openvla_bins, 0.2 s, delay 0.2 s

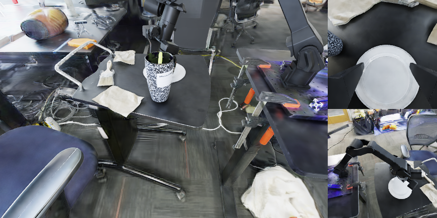R -33 -208 657, -35 79 51, -42 -61 67, 86. Camera 376, 1 -72 -69

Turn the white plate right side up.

122 132 128 128 128 128 255
